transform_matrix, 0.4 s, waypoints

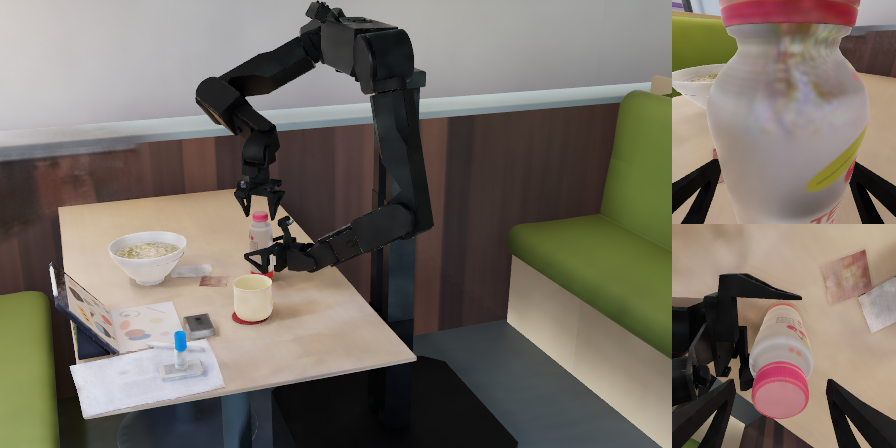R 366 -28 184, 1 0 -100, 77 -64 1, 71. L 373 -32 80, 71 -70 -5, -70 -71 0, 98. Base. Camera 794 1914 879, -29 -89 -34, -95 31 0
right matrix: 0.643 0.766 0.005 0.366 0.766 -0.643 -0.003 -0.028 0.001 0.006 -1.000 0.184; gripper: 0.071
left matrix: 0.035 -0.700 0.713 0.373 -0.035 -0.714 -0.700 -0.032 0.999 0.000 -0.050 0.080; gripper: 0.098
base: 0.000 0.000 0.000

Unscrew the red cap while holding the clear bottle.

right matrix: 0.643 0.766 0.005 0.366 0.766 -0.643 -0.003 -0.028 0.001 0.006 -1.000 0.183; gripper: 0.070
left matrix: 0.039 -0.701 0.712 0.372 -0.039 -0.713 -0.700 -0.031 0.998 -0.001 -0.055 0.077; gripper: 0.100
